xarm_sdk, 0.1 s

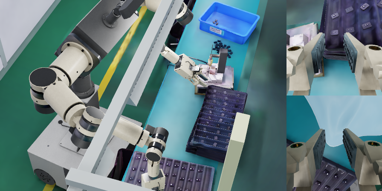R 681 -509 97, 0 0 -100, -70 -71 0, 24. L 640 125 193, 62 34 -71, 23 -94 -26, 25. Base. Head 0 60. Camera 1100 -1416 1761, -31 61 -72, 89 45 0
right.set_servo_cartesian([681.4, -508.8, 97.4, -179.8, 0.1, -44.5])
right.set_gripper_position(269)
left.set_servo_cartesian([640.2, 125.3, 192.7, -160.1, -41.1, 0.3])
left.set_gripper_position(281)
base.move(0.0, 0.0, 0.0)
head.move(0.0, 59.9)

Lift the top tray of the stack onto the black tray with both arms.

right.set_servo_cartesian([681.3, -508.8, 97.4, -179.9, 0.1, -44.6])
right.set_gripper_position(280)
left.set_gripper_position(276)
base.move(7.3, -7.0, -0.9)
